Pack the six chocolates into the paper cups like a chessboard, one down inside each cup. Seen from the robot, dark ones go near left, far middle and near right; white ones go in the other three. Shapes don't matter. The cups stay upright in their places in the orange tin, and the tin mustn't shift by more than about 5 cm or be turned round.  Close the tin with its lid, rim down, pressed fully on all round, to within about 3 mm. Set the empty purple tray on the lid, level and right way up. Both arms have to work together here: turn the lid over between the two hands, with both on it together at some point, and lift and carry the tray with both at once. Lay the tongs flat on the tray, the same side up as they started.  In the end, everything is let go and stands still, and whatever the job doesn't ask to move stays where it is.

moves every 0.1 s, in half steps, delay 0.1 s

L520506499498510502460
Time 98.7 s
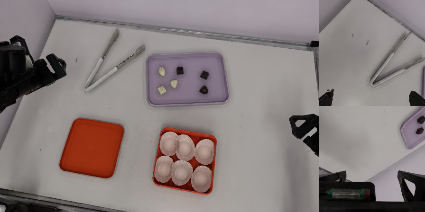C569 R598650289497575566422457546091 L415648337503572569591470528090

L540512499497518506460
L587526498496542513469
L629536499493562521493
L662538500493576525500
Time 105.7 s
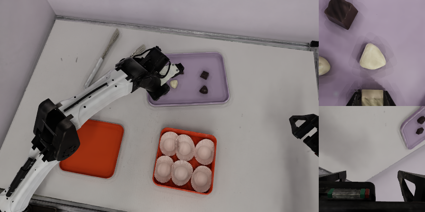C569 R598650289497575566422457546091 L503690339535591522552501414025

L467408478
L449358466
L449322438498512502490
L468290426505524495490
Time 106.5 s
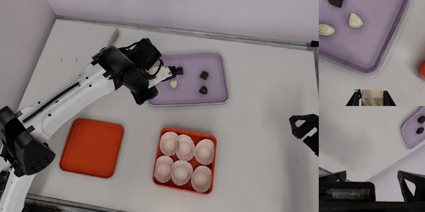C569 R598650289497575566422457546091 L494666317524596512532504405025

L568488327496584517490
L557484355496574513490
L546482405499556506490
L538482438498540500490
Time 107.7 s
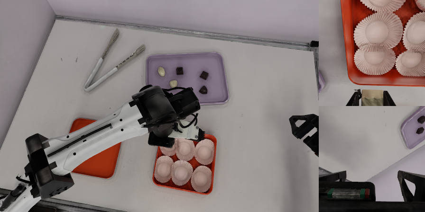C569 R598650289497575566422457546091 L504667288511599500483502402025

L513490492497502492490
L511490494499502492490
L508494499
L506494501
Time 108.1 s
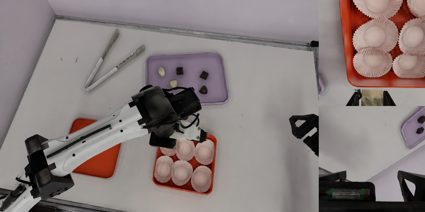C569 R598650289497575566422457546091 L505666287513599498482501402025

L500496500
L498496498
L496496499
L496490501
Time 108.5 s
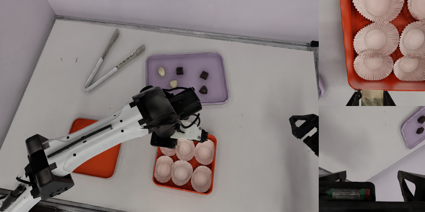C569 R598650289497575566422457546091 L506667287514599498482501402025

L498488500
L498488500
L498488500
L500492500
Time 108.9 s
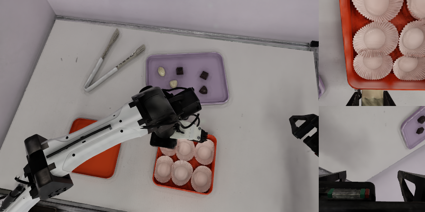C569 R598650289497575566422457546091 L506667287514599498482501402025

hold
hold
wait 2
L502522500
L504538499
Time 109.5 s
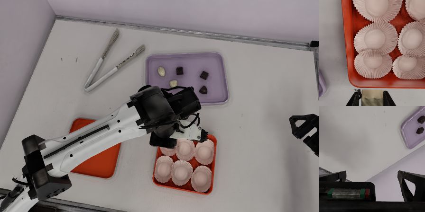C569 R598650289497575566422457546091 L506666287515599499482502402025

L506564499
L514576500500500500490
L519574504
L523568507503498494490
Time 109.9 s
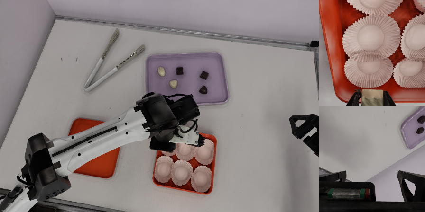C569 R598650289497575566422457546091 L505676285512599497481499402025

L519566506
L517560506
L515550506
L515544504
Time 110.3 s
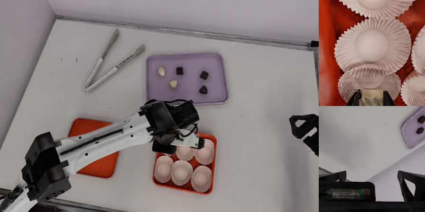C569 R598650289497575566422457546091 L507683286514599498480501402025

L508542503
L504540501
L500540500499498504490
L498538498497498506490
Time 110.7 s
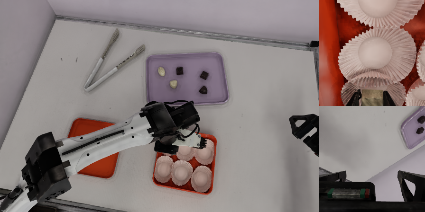C569 R598650289497575566422457546091 L509684286517599499480503402025

L496538499497496506490
L494538499497496506490
L494538499497496506490
L494536499497498508490
L494532499497498506490
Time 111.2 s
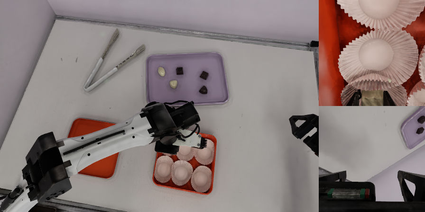C569 R598650289497575566422457546091 L509685286517599499480503402025

L496520499
hold
L500492502
L500492502
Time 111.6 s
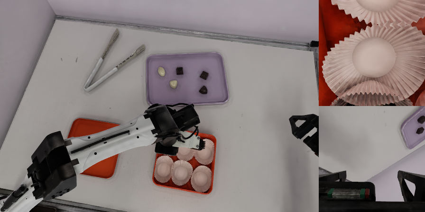C569 R598650289497575566422457546091 L508690286514599498481500402025

L500492502
L500492502
L500492502
L500494502
L500494502
L500494502
L500494502
L500494502502500500514
L500494502502500500508
L500494502502500500506
L500494500
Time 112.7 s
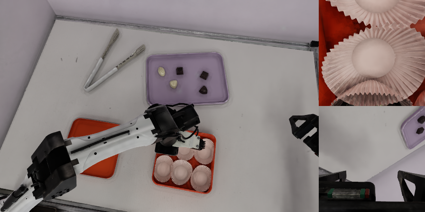C569 R598650289497575566422457546091 L508690286514599498481501402034

L500494500
L500494500
L500494500
L500472498
L500450498
L494402499
L492354503
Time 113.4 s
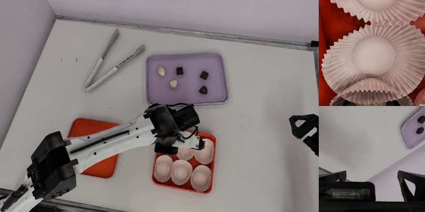C569 R598650289497575566422457546091 L507688286512599498481500402033

L489338522503488492500
L479346537503476490500
L472416574504446483500
L473482611505422477500
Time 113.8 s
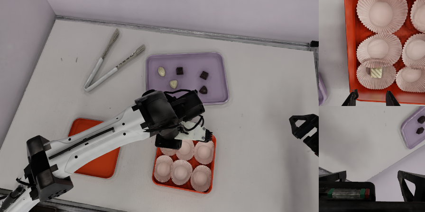C569 R598650289497575566422457546091 L510666288520598502486505401033

L481528644508402469500
L504540665517394459500
L527534674524392450500
L536526675527390446500
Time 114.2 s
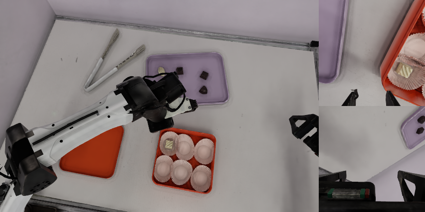C569 R598650289497575566422457546091 L503672307524596517535507407033

L535516669527394446500
L528520666526398450500
L520530635519418461500
L512544605512436472500
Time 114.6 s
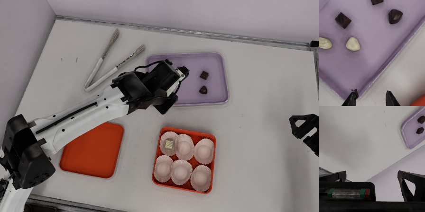C569 R598650289497575566422457546091 L506671325532587538571505430033

L510534573508458483500
L511510553508474487500
L512496543509486489500
L509500537509490491500
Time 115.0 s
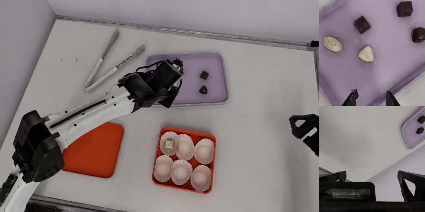C569 R598650289497575566422457546091 L507676332529584546583501445033

L507506533507492495500
L504508532505494495500
L502510528506496497500
L500512518
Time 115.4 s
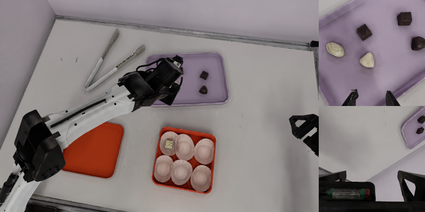C569 R598650289497575566422457546091 L508675334530582548585500447033

L499510508
L502504500
L504500497
L503500496
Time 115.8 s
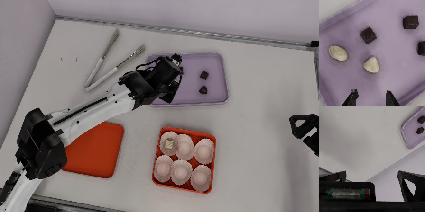C569 R598650289497575566422457546091 L507676337530581550586500448033

L501500496
L501500496
L501500496
hold
L507518507498498500516
L513534518498496500516
L518554528498494500510
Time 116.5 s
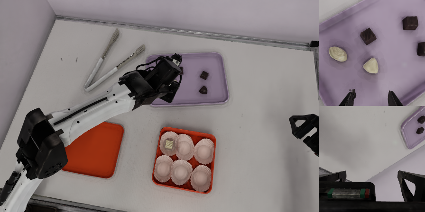C569 R598650289497575566422457546091 L508677337530581550586500448043

L516570530496492503500
L510564527496494503500
L505548526498494502500
L496528519
